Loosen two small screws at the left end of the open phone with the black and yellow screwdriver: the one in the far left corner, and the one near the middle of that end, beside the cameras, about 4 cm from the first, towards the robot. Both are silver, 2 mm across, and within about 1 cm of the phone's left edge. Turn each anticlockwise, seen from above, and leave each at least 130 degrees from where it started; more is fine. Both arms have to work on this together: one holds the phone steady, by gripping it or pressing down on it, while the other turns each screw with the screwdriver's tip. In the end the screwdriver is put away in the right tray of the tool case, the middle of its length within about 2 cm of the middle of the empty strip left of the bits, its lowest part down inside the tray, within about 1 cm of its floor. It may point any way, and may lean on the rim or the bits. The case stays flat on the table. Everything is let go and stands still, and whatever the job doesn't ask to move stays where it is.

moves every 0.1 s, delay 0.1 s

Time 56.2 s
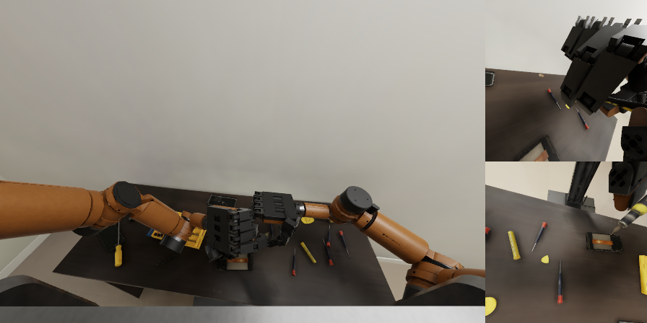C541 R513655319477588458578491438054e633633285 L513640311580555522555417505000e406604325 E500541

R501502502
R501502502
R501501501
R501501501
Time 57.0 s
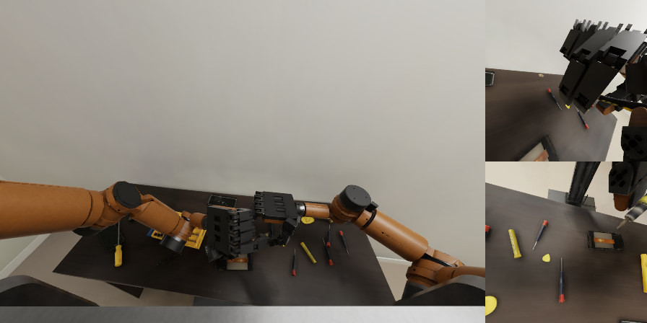C541 R514656320477588458578491438053e634633286 L513640311580555522556417505000e406604325 E500541

R501501501500500500505
R501501501
R501501501
R502502501
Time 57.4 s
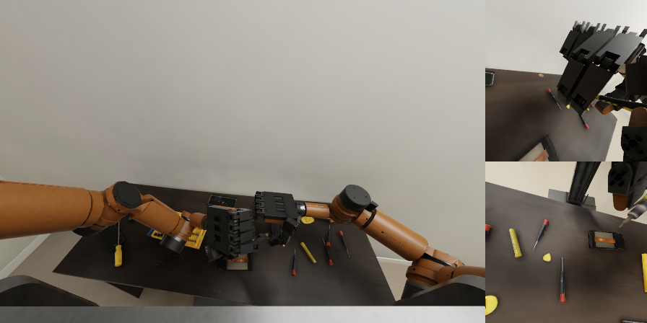C541 R515657321477588458578491438058e634633286 L513640311580555522556417505000e406604325 E500541

R502502501
R501501501
R501501501
hold
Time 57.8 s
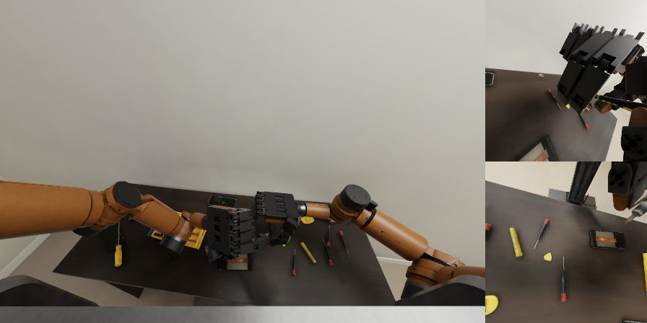C541 R516657321477588458578491438058e635633286 L513640311580555522556417505000e406604325 E500541

R501501501e503498505
R501502501e503498505
R502502501
R501501501
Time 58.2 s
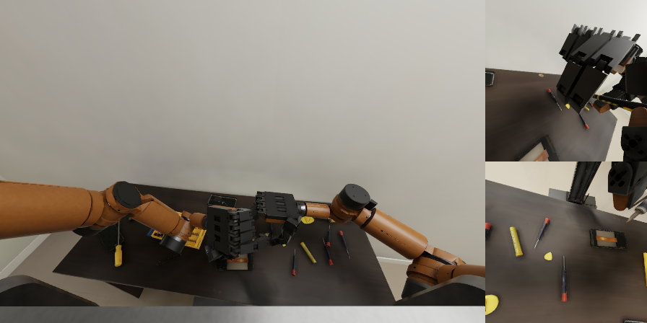C541 R516658322477588458578491438058e635632287 L513640311580555522556417505000e406604325 E500541

R501502501
R502502501
R502501501
hold
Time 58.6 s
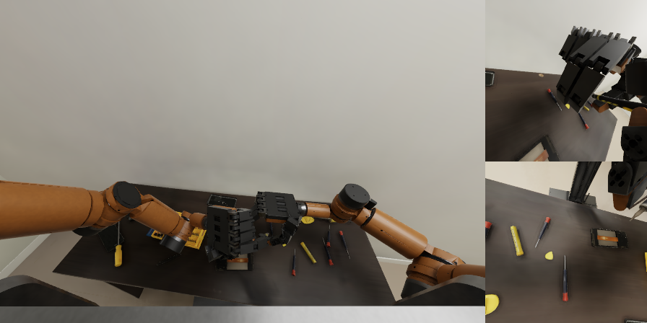C541 R517659322477588458578491438058e635632287 L513640311580555522556417505000e406604325 E500541

R501501501
R501501501
R501501501
R502502501
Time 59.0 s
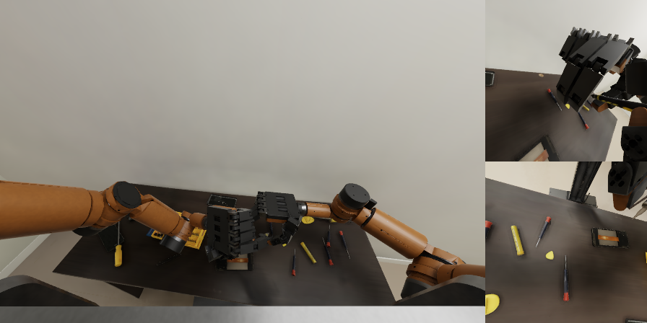C541 R517659322477588458578491438058e636632287 L513640311580555522556417505000e406604325 E500541

R502502501
hold
hold
hold
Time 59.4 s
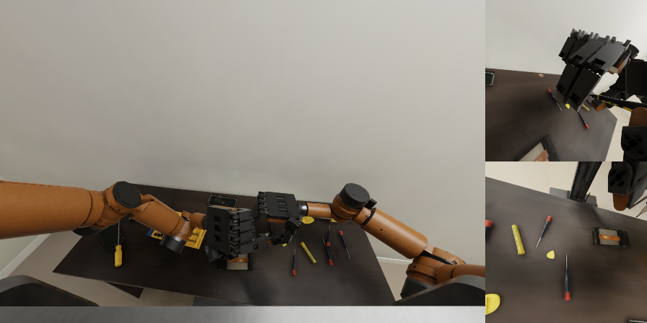C541 R518660323477588458578491438058e636632287 L513640311580555522556417505000e405603326 E500541

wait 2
R515500505500500500496 L490493493499500502500
R529501510 L480485486497501503500
R526503506504500498491 L468490494493505509500
R519503499508500497491 L462497501490507514500
R499505491513500497493 L460502509490507515500
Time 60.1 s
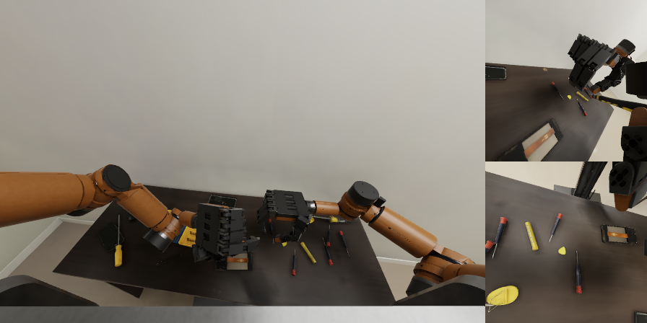C541 R527660325479590462578492438044e641632286 L503636307575565513564424509000e396594335 E500541

R482508487517500496493 L460506511489508516500
R474508484519500496493 L463511511489508516500
R471508483520500496494e487505483 L467513509488508517500
R470511484517499496495e482505485 L473518506489508517500
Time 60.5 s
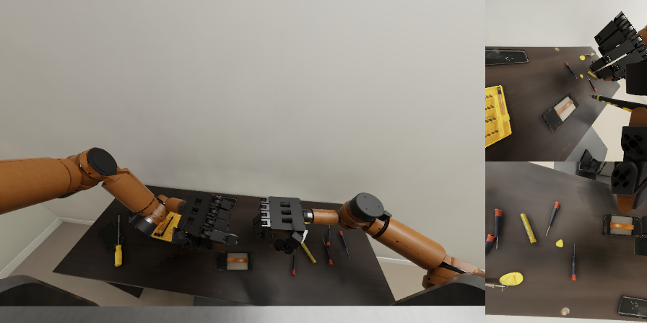C541 R520664320485598488577505437029e641633281 L486640311556582490583445511000e388584341 E500541

R469514486515500496495 L477521503489508516500
R471519490510500498500 L481520502490507514500
R474522493504499500500 L484518502492506512500
R481519497 L488514500494504509500
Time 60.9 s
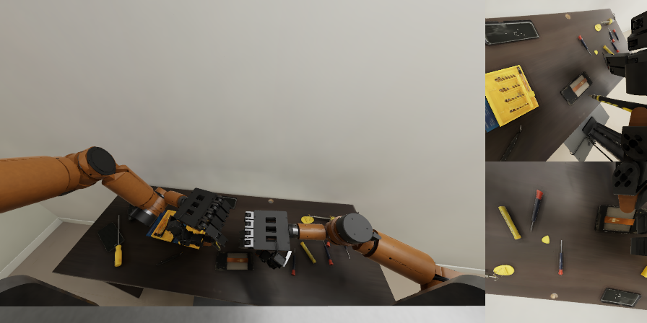C541 R507671316489599508578514439023e632634276 L476648312533590470594468508000e387584341 E500541

R486513498 L493509500496503506500
R493507499e497499507 L496504500498502503500
Re503498507
hold
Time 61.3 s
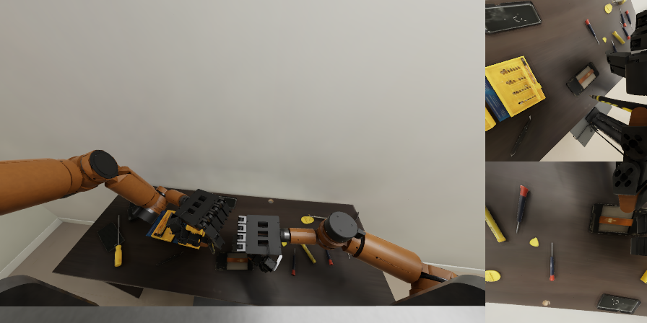C541 R502676315489599508578514439023e627635277 L473651312524590464597476506000e388586341 E500541

hold
hold
R500507500e501507501 L500507500e500508500
R500514501e501514501 L500514500e500515500
R500518500e500518500 L500518500e501518500
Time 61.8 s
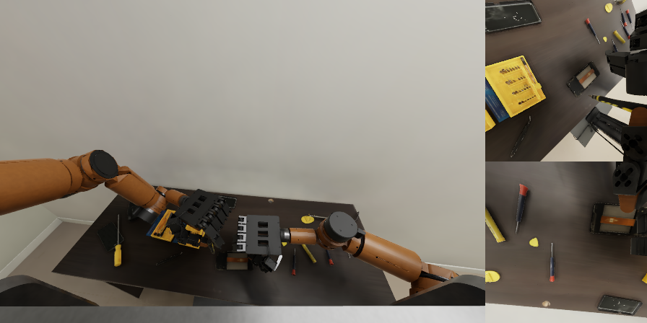C541 R502677315489599508578514439023e628635278 L473652312524590464597476506000e388587341 E500541

R500518500e500518500 L500518500e501518500
R500518500e500517500 L500518500e500518500
R500518500e500517500 L500518500e500518500
R500511500e500512500 L501512500e500512500
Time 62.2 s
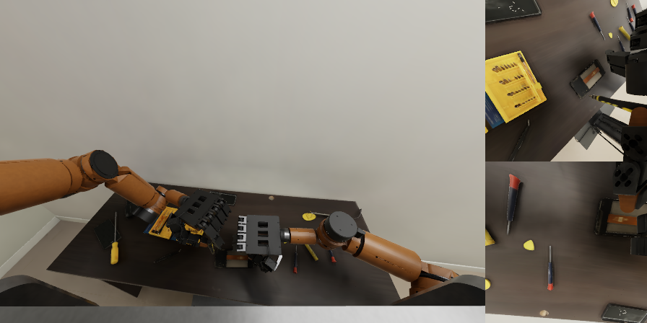C541 R502675316489599508579514441023e628633282 L473651313525590465597476508000e388585339 E500541

R500505500e500506500 L501506500e500506500
R500503500e501504500 L500503500e500503500
R500503500e501505500 L500503500e500502501
R500503500e501506500 L500502500e500502501
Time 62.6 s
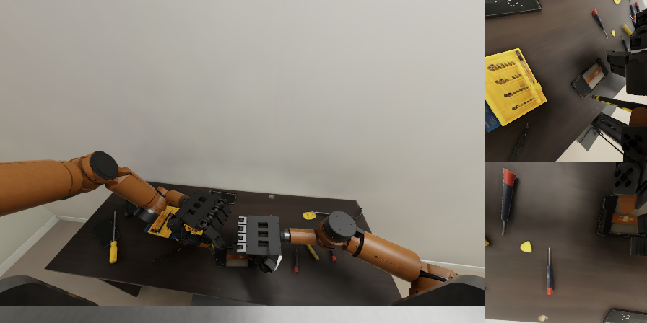C541 R502675317489599508577514438023e627633278 L473650315524590464597476504000e389585344 E500541

R500504500e500504500 L500503500e500503500
R500503500e500503500 L500503500e500503500
R500503500e500504500 L500503500e500503500
R500503500e501505500 L500503500e500503501
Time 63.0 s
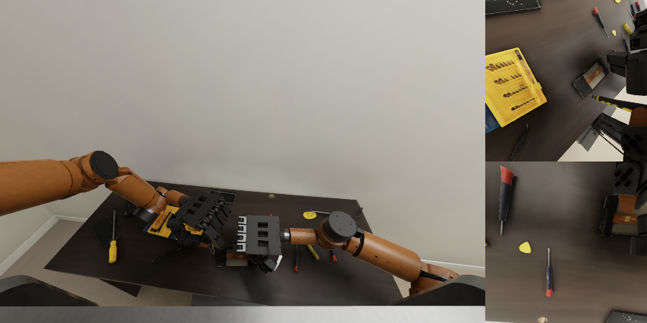C541 R502675317489599508577514438023e627633278 L473650315524590464597476504000e389585344 E500541

R500503500e501506500 L500503500e500503501
R500504500e501505500 L500504501e500504500
R500503500e501504500 L500503500e500503500
R500503500e501505500 L500503500e500503501
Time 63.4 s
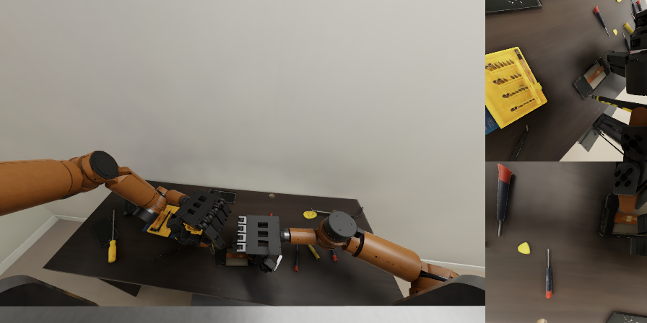C541 R501676315489599508578514439023e626635277 L472652312524590464597476505000e387586341 E500541

R500502500e501505500 L500503500e500503501
R500504500e500504499 L500504500e500504500
R500503500e500503499 L500503500e500503500
R500503500e501504500 L500503500e500503500
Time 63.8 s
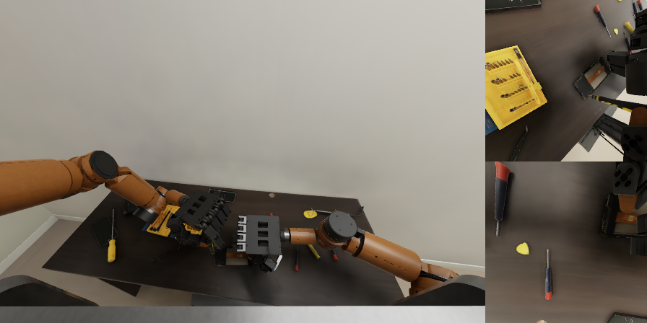C541 R501676315489599508578514439023e626635277 L472652312524590464597476505000e387586341 E500541

R501503500e501505500 L500502500e500502501
Re501505500 Le500501501
Re500503500 Le500502500
Re500501500 Le500501500
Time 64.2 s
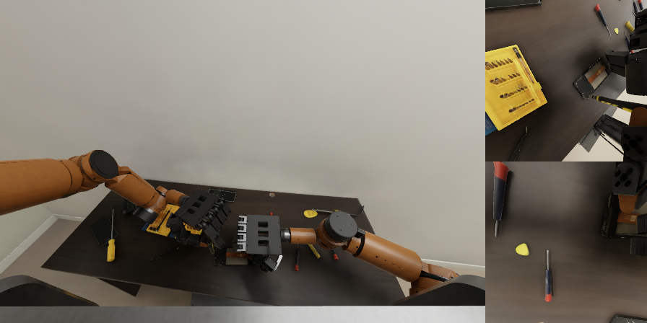C541 R500675313489599508577514438023e625633275 L471650311524590464597476505000e387585340 E500541

Re500501500 Le500501500
Re500501500 Le500501500
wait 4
R500505500 L501503500
R501510499 L501505500
R502511498 L500506499
R502511498e502500502 L500506499
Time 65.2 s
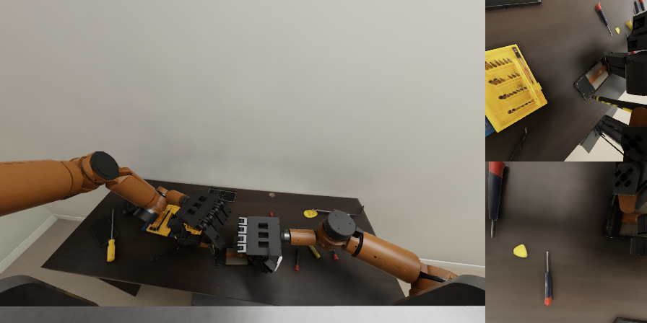C541 R501677313489599509577514438023e624633274 L471651311524590464597476505000e387586339 E500541

R501509499e503499505 L501507500499500499500
R501507500 L501507500
R500504500 L501507499
R500504500 L501507499
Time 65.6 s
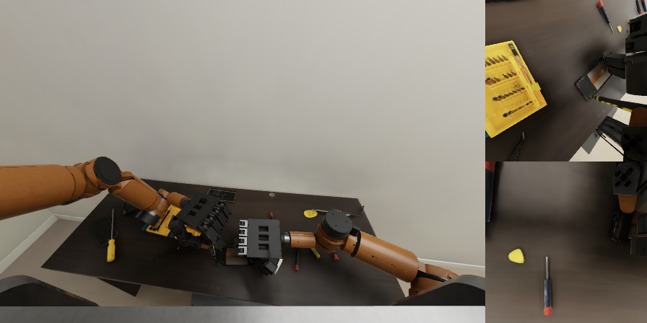C541 R501680313489599508577514438023e625633274 L471654311525590463597475505000e388590338 E500541

R500504500 L500506499
R500503500e503499507 L500505499500500499500
R500503501e504499508 L501504500
R501504501 L501503500
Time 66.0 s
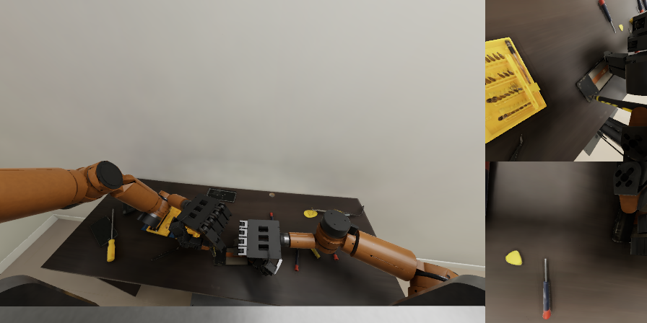C541 R501681313489599508577514438023e625633275 L472656310525590463597475505000e389592336 E500541

R500502500
hold
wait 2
R500502500
R500503500
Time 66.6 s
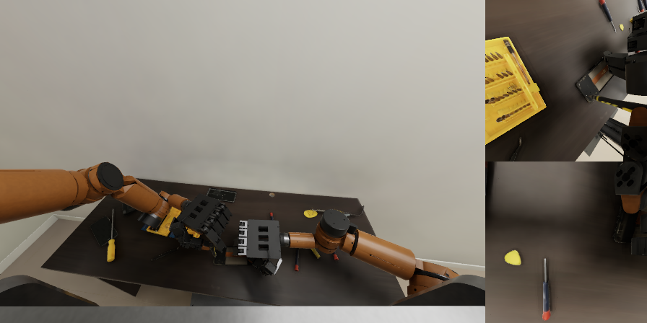C541 R501682313489599508577514438023e625633276 L472657310526589463597475505000e389593336 E500541

R501502500
hold
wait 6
R500502500
R500503500
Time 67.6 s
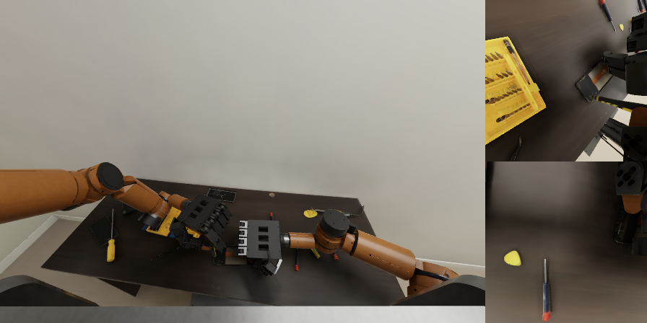C541 R501682313489599508577514438023e624633275 L472657310526589463597475505000e389593336 E500541

R500502500
hold
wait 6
L498502501
L497503502
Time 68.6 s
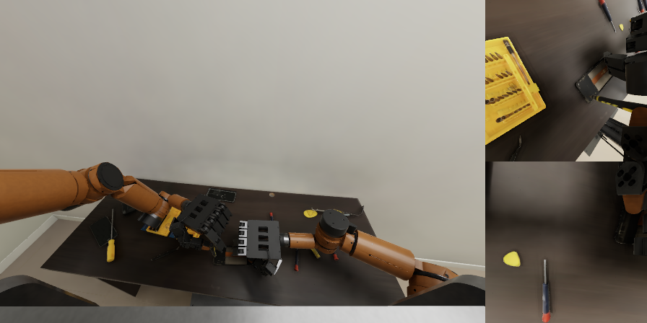C541 R501682313489599508577514438022e624633275 L472657311526589463597475505000e389593336 E500541

L498502501
hold
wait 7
L500502500
L500503500
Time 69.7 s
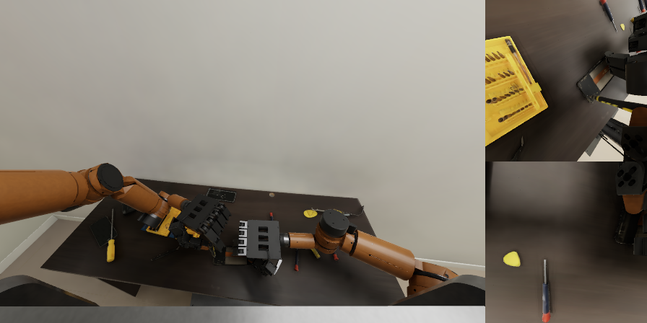C541 R501682313489599508577514438022e624633275 L471657311526589463597475505000e389594335 E500541

L500502500
hold
hold
hold
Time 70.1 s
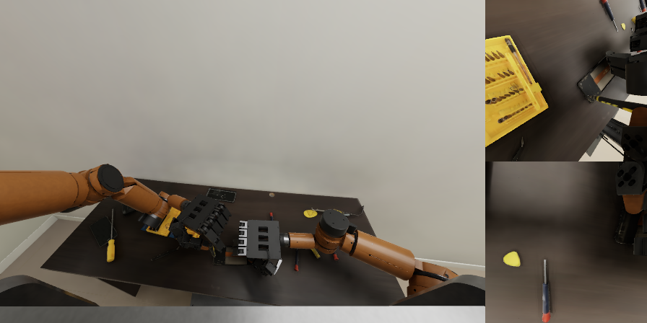C541 R501682313489599508577514438022e624633275 L471658311526589463597474505000e389594335 E500541

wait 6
L500500500
L500499500
L500498500
L500499500
hold
hold
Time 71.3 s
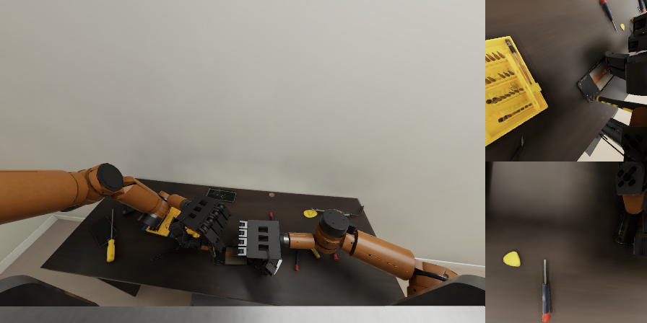C541 R501682313489599508577514438022e624633275 L471657311526589463597474505000e389594335 E500541

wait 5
L500502500
L500502500
L501502500
L501502501
hold
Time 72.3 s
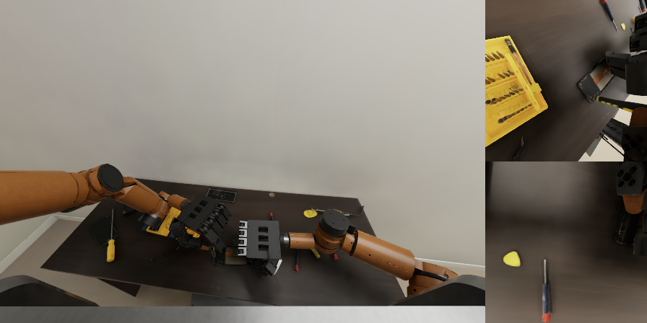C541 R501682313489599508577514438022e624633275 L471658311525590463597475505000e389594335 E500541

hold
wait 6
L500502500
L500503500
L500502500
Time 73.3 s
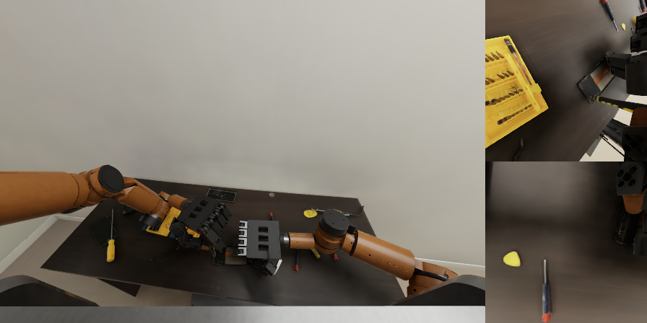C541 R501682313489599508577514438022e624633275 L471658311526589463597474505000e390595335 E500541

hold
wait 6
L500500500
L500499500
L500499499
